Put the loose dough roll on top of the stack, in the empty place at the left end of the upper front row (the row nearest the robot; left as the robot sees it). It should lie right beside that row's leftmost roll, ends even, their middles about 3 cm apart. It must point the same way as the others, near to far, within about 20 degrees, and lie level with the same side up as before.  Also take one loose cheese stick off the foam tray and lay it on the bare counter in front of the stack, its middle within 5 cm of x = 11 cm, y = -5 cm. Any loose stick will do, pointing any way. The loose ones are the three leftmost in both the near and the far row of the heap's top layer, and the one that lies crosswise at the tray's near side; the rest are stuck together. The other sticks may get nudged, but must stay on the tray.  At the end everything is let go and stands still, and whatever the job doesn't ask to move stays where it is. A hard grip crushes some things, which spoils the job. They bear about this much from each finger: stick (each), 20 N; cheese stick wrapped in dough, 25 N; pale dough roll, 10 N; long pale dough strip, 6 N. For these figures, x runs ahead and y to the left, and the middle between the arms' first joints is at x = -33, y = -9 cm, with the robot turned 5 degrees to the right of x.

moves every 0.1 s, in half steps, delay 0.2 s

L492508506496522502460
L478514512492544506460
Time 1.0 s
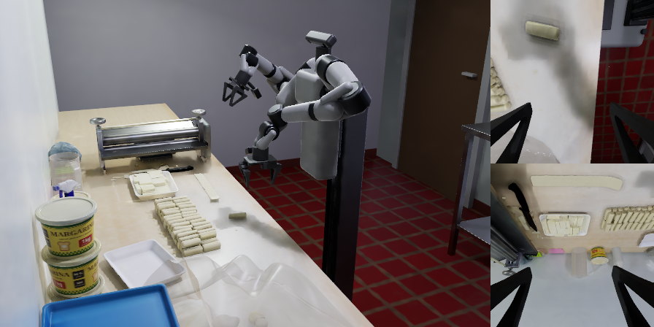C520 R479621762448583481534500406089e545616829 L509670661498600502596501528082e578584625

L474518516490554508465
L472516514488554510486
L474518514488554508500e476486510
L474518514490554506500e474486510
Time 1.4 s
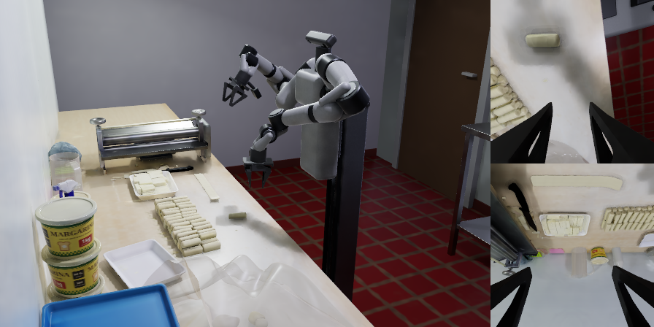C520 R479621762448583481534500406089e545616829 L505675664494600497600506493040e575584626

L464512514488554510500
L462510516488554512500
L472516518490554508500
L476520516490554506500
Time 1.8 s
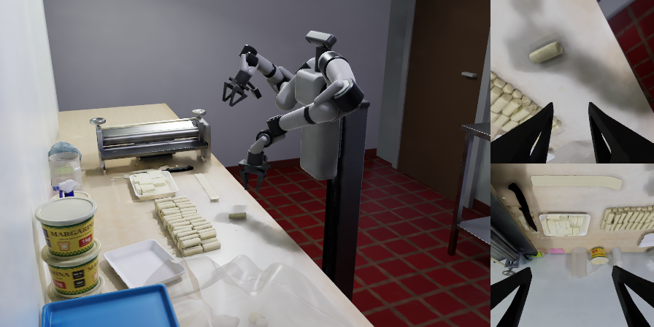C520 R479621762448583481534500406089e545616829 L500678666487599492589508456040e571583627

L472520516490554508500
L472518518490556508500
L474518520490556508500
L474518518490554508500
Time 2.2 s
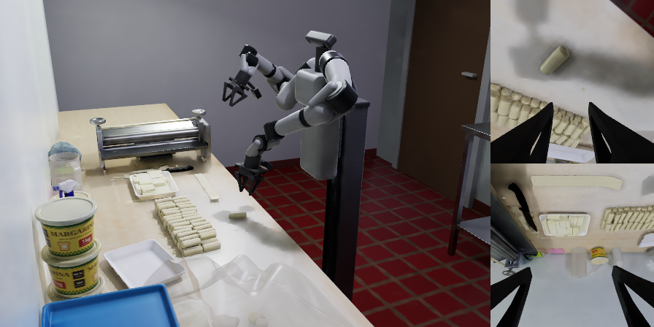C520 R479621762448583481534500406089e545616829 L496682668480598491570508429040e567584628

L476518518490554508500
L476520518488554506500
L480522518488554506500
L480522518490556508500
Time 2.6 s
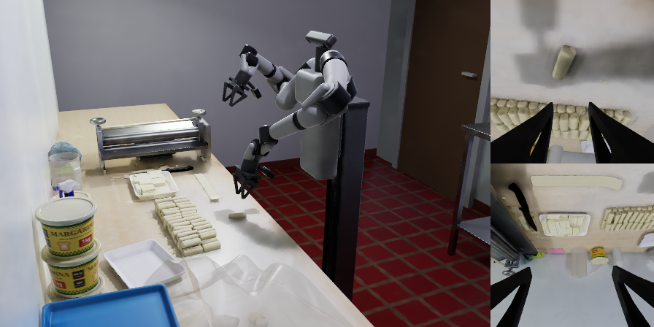C520 R479621762448583481534500406089e545616829 L491686671473596492539504408040e562586629

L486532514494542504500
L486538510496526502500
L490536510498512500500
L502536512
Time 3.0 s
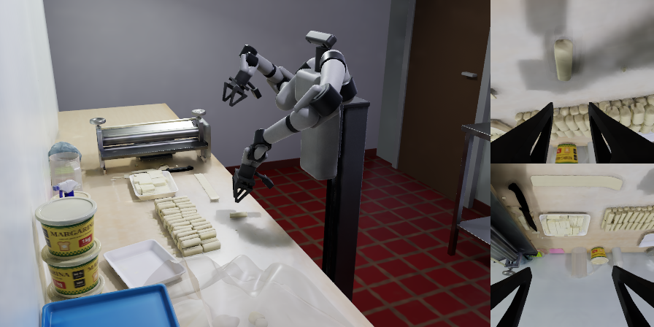C520 R479621762448583481534500406089e545616829 L487691672466594495511499401040e557588631

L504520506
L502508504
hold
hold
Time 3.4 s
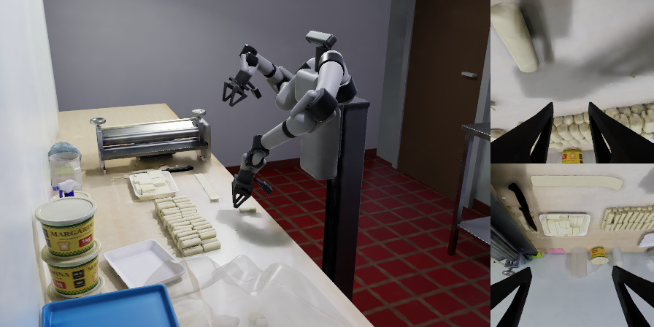C520 R479621762448583481534500406089e545616829 L487695673467594496510499400040e555591631

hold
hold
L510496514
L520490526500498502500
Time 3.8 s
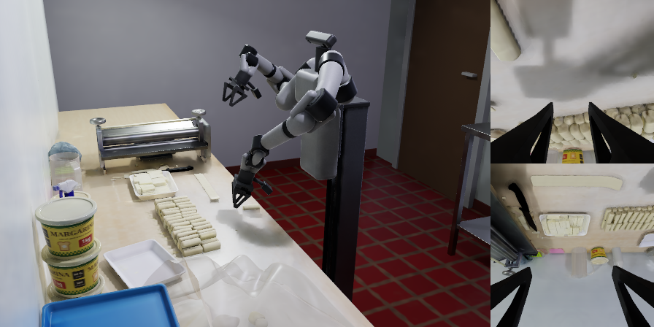C520 R479621762448583481534500406089e545616829 L487695673467594496509499400040e555591631

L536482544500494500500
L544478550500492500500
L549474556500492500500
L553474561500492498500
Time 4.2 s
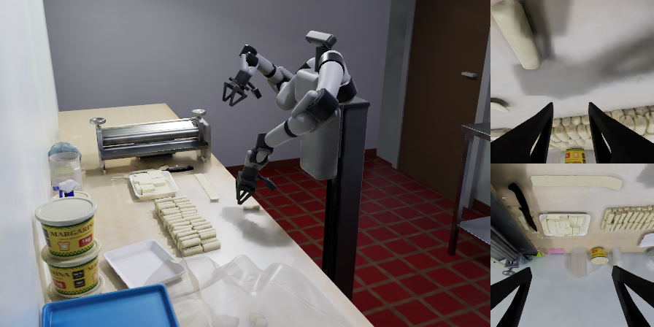C520 R479621762448583481534500406089e545616829 L494693683467594495512499401040e556591631

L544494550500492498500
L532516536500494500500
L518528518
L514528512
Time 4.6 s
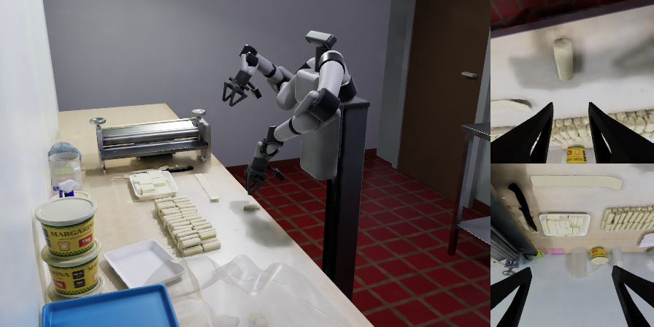C520 R479621762448583481534500406089e545616829 L501692691467594493517499401040e556593631

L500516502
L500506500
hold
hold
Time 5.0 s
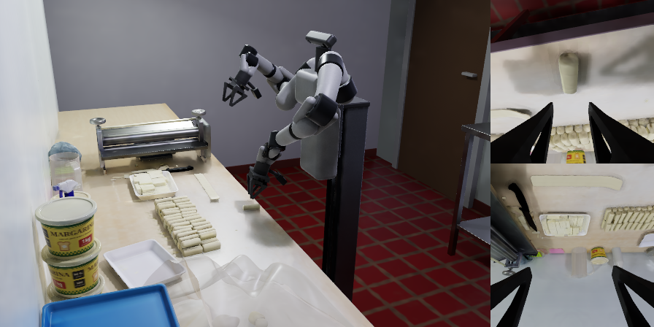C520 R479621762448583481534500406089e545616829 L502695692467594493517499401040e555596632

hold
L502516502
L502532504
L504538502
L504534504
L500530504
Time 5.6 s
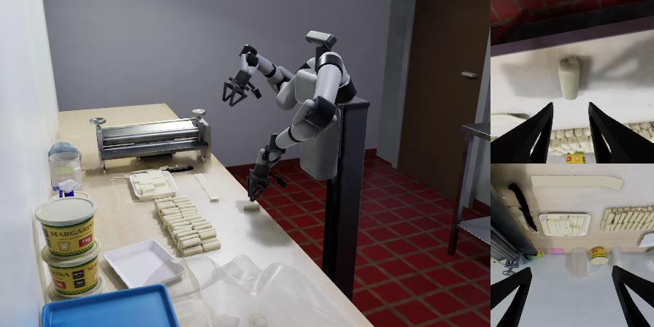C520 R479621762448583481534500406089e545616829 L502699692468594492517498402040e554599632

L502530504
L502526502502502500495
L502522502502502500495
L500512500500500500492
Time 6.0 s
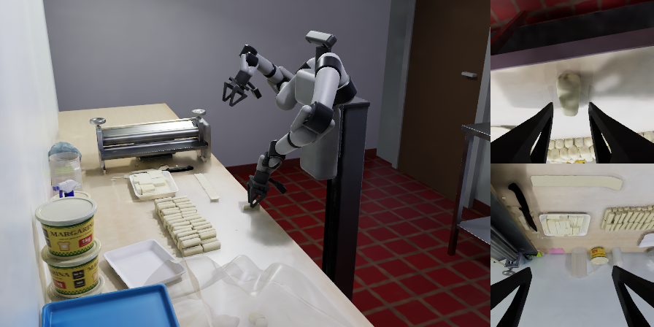C520 R479621762448583481534500406089e545616829 L502705692467594493517498401039e553602633

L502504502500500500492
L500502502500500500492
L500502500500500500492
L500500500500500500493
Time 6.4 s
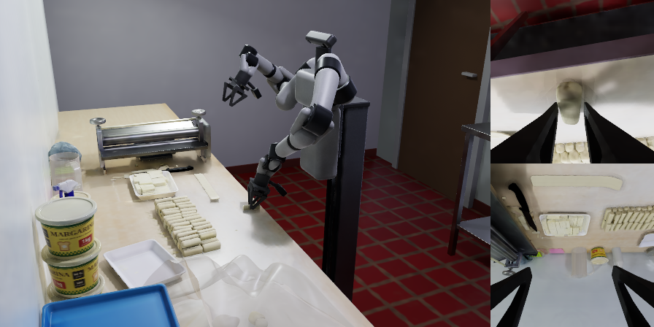C520 R479621762448583481534500406089e545616829 L502706692467594493517499401026e553604633

hold
hold
hold
hold
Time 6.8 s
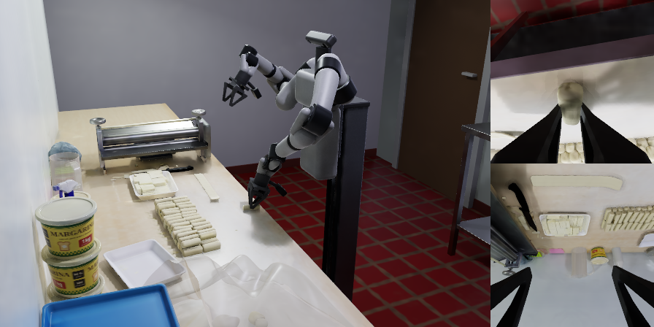C520 R479621762448583481534500406089e545616829 L502706693467594493517499401020e553602633

L498488498
L496474496
L496458494
L494448494
L494454492
L496464492
L496478496
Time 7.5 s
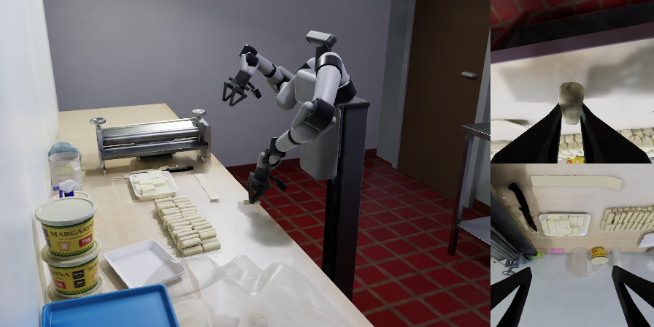C520 R479621762448583481534500406089e545616829 L502699692468594494516499401020e554598632

L500490500
L502496502
L502496502
L502496502
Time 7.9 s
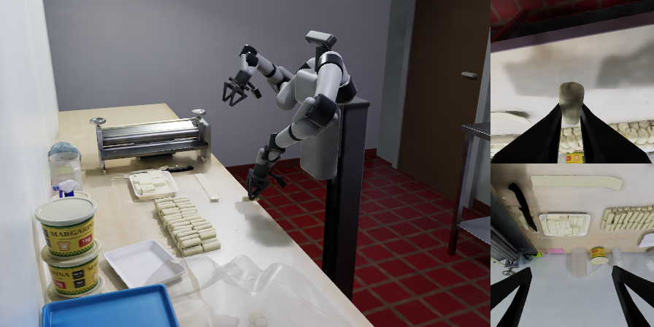C520 R479621762448583481534500406089e545616829 L501697691467594493517499401020e555596632

L502496502
hold
hold
hold
hold
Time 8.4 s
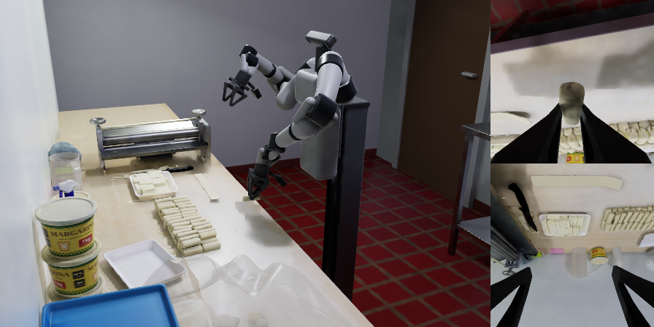C520 R479621762448583481534500406089e545616829 L502696690468595493516499401020e556594631

hold
L490488480
L480476458
L465466428
L459466414
L453472392498492500500
L447474380498486500500
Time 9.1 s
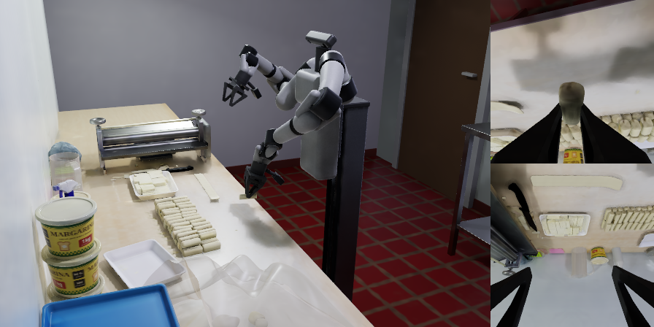C520 R479621762448583481534500406089e545616829 L495689678468595494516499401020e559588630

L445484375500482500500
L447492376500482500500
L451500378500482500500
L451500382500482500500
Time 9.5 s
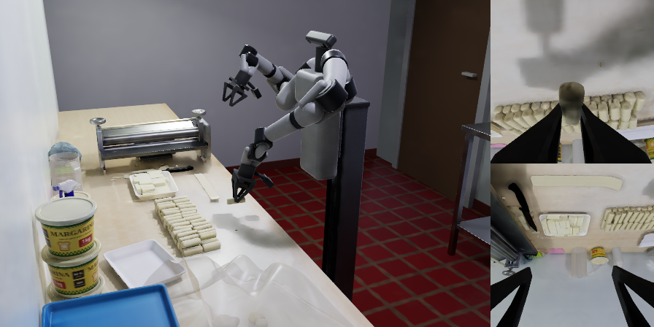C520 R479621762448583481534500406089e545616829 L485686657469594490526499403020e561584630

L451502384500482500500
L453504392502482500500
L457508408502486498500
L463510418502488498500
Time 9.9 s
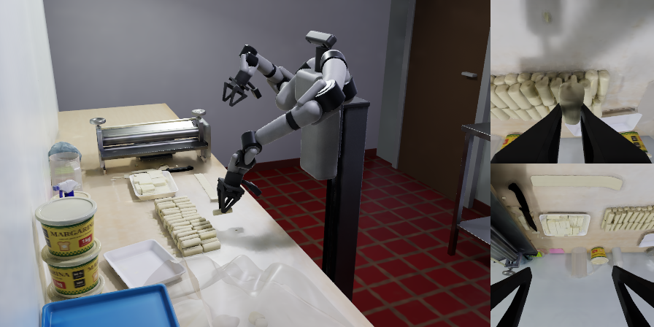C520 R479621762448583481534500406089e545616829 L475684631469594485538498408020e558585630

L471524444502492500500
L480540462500494500500
L492546486
L498542498
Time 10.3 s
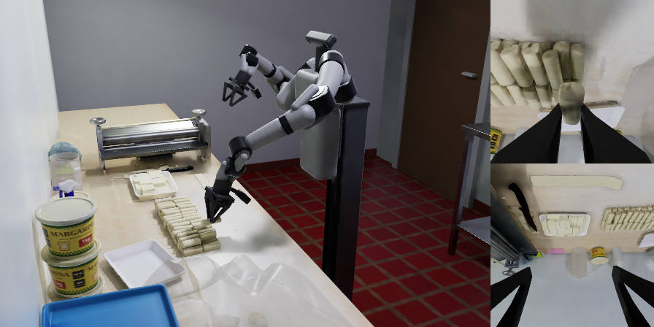C520 R479621762448583481534500406089e545616829 L468686617470594483546498411020e552590631

L498522502
L498510500
L498504500
hold
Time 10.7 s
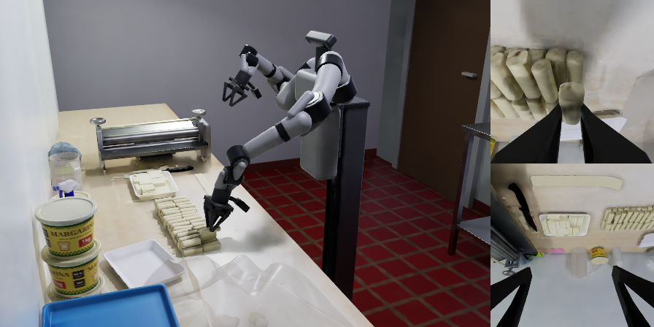C520 R479621762448583481534500406089e545616829 L468692617471594484545498411020e550594632

hold
hold
hold
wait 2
L506512502
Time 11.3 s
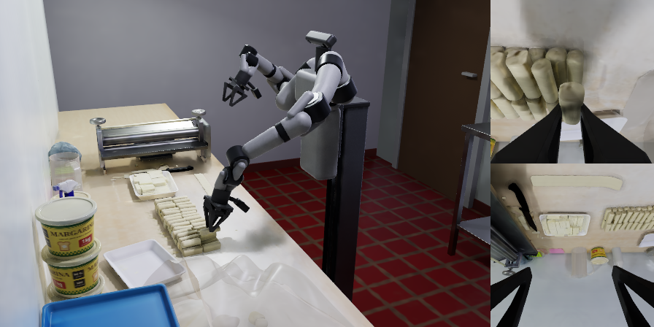C520 R479621762448583481534500406089e545616829 L468692617471594483545498411020e550594632

L510522508
L508530508
L504528506
L498526504
L496524498
L496522498
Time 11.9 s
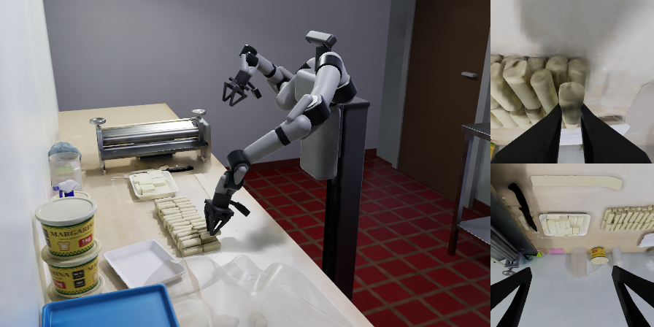C520 R479621762448583481534500406089e545616829 L469697618471594484545498411020e549597633

L494518500
L496512502
L498506502
hold
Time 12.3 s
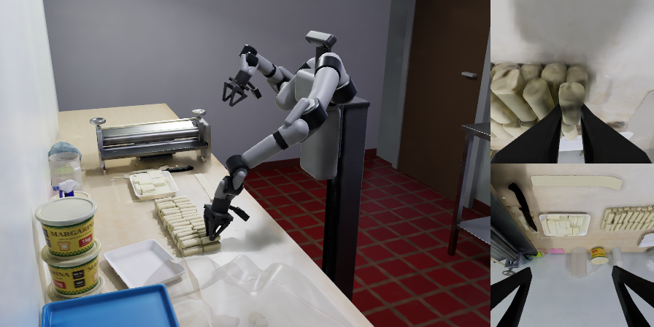C520 R479621762448583481534500406089e545616829 L468700617471594484545498411020e547599634

hold
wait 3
R492514510500500500462 L500500500500498500507
R486528520500500500462 L500498500500498500507
R476546534500500500476 L500496500500500500505
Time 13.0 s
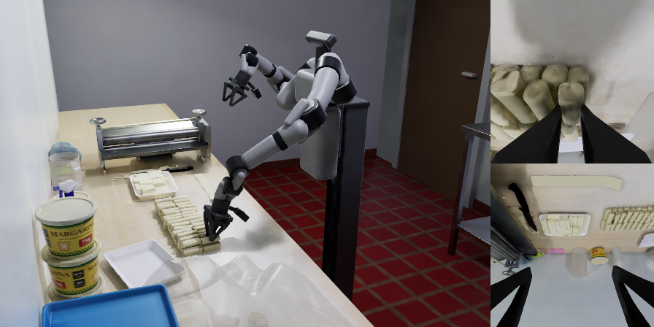C520 R478621763448583481534500406076e545617828 L468700617471594484545498411022e547600634

R472556540 L500496500
R462572552 L502482500
R455578558 L502466500
R443584553 L508448498
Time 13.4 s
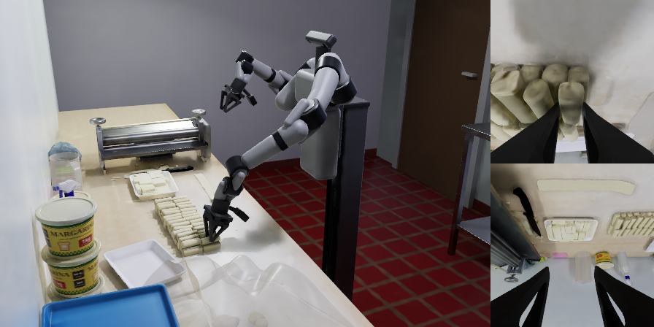C520 R472634771449584482534500406050e547623827 L468700618471594484545499411026e548598633

R434584543 L516438496
R420576519 L546448496
R410568501498500502500 L566454499
R400554473498498500500e424522465 L574462497
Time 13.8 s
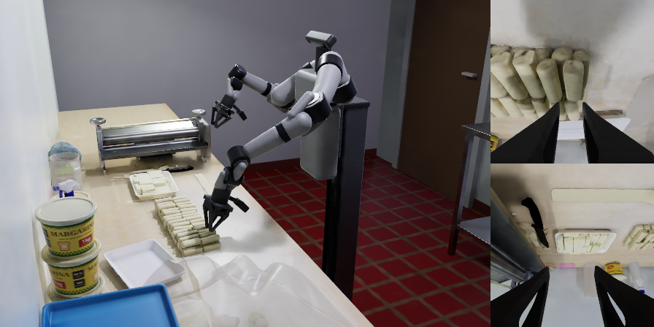C520 R460655780450585483534501406050e544635822 L470689619470594485545500410026e553592631

R394548459500498498500 L568464493
R397536437500496498500 L554470493
R395524433502498498500e398412511 L544476496
R395514429504498498500e392402497 L526486496
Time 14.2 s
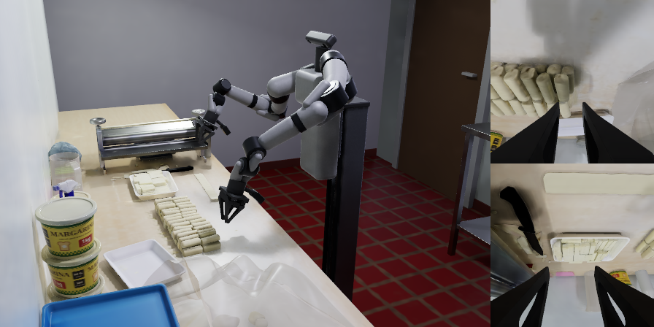C520 R441670772454587482535499406050e529637815 L482683619471594485545499410026e563584628

R393510441508498500500 L512494498
R387504431502498502500
R393506411498498500500
R407510415
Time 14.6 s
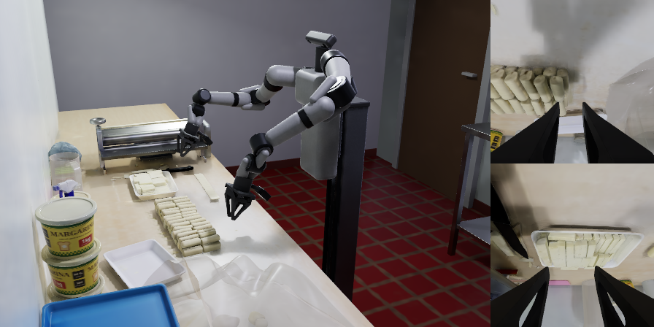C520 R420678757459590485537501407050e507625806 L485682619471594484545499411026e567581628

R421512419496496500500
R445524443
R462532460
R480530476e480472468
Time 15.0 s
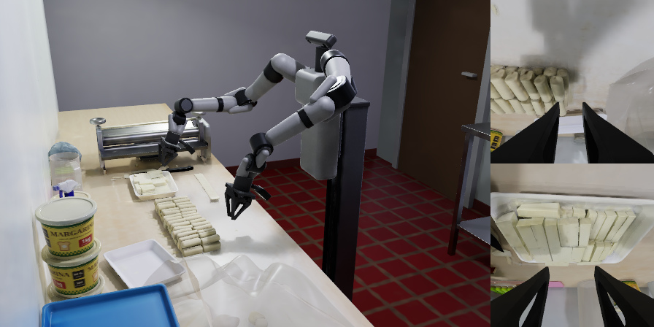C520 R407684747461591484537500407050e496623791 L485682619471594484545499411026e567581628

R492528488e486470482
R494504494
R488488504
R494490500
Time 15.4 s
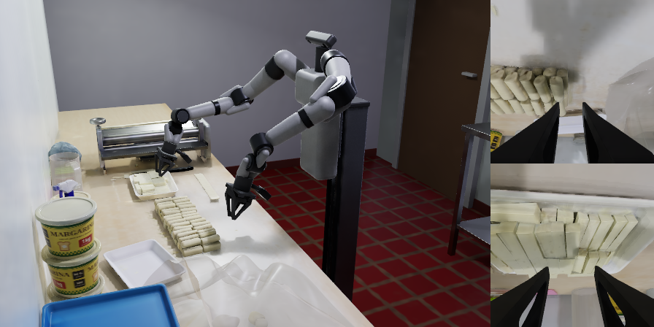C520 R406691743461591483538499408050e493620785 L486682619471594484545499411026e567581628

R498494500
R498496500
hold
R498496500
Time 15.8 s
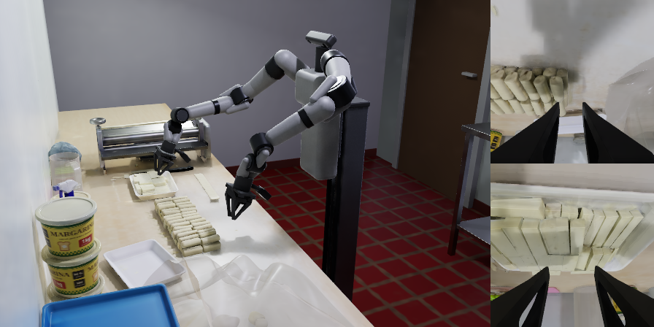C520 R406690744461590483538500408050e493619785 L486682619471594484545499411026e567581628

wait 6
R500508494
R500516490
R502524486e492488480
R504528482e490486476
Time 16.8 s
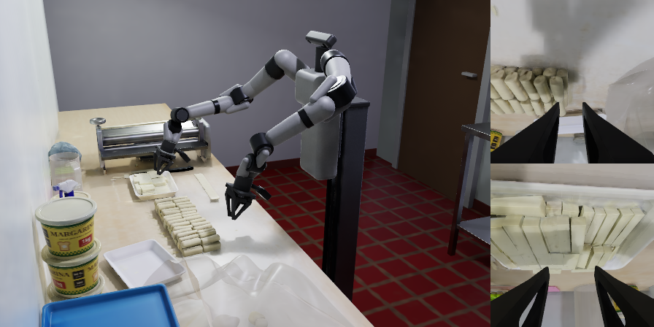C520 R405690743460590483538499407050e493619785 L486682619471594484545499411026e567581628

R504520482500498498500
R498512482
R500512484
R504514488
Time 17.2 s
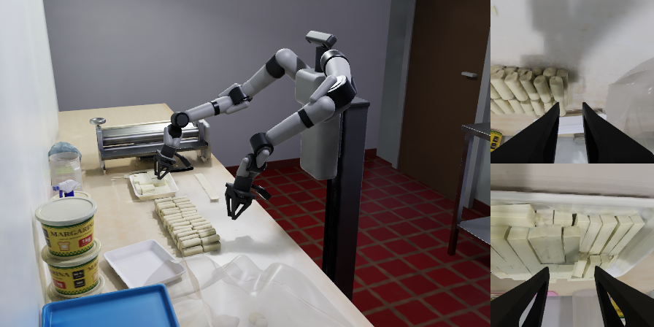C520 R405694741460590483538499407050e492617782 L486682619471594484545499411026e567581628

R504512492e492482486
R504512496e492478486
hold
R494492496
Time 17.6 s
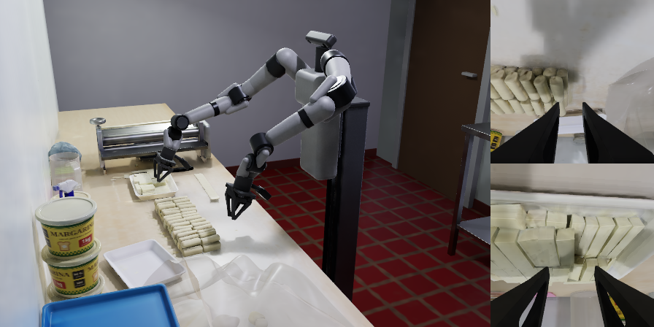C520 R406697740461590484538500408050e491616780 L486682619471594484545499411026e567581628

R500500496
R502504496
R502504498
R502502498
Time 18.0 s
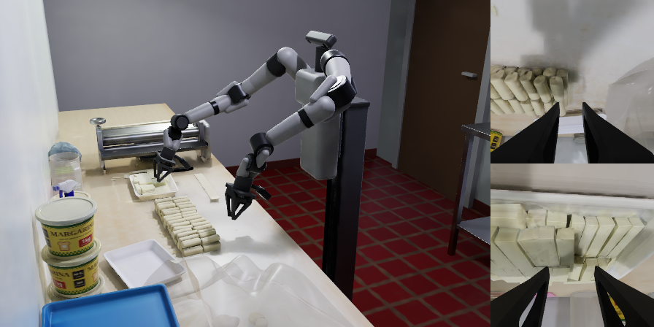C520 R405696739460590483538499408050e491615780 L486682619471594484545499411026e567581628

hold
hold
R502504502500500500495
R502506500500500498495
R504508502502500498492
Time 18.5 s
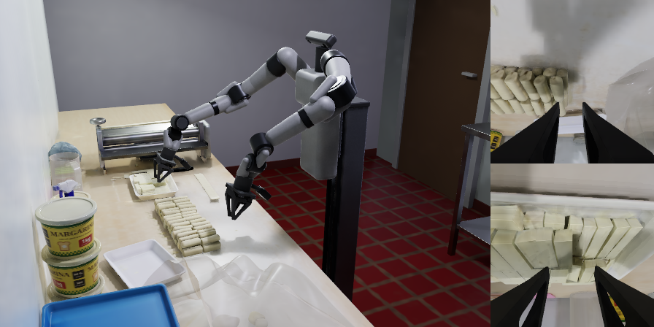C520 R406696739461590483538499408047e491615779 L486682619471594484545499411026e567581628

R508512502502500498492
R508512504502500498492
R508514504e498490496
R508514504e498490494
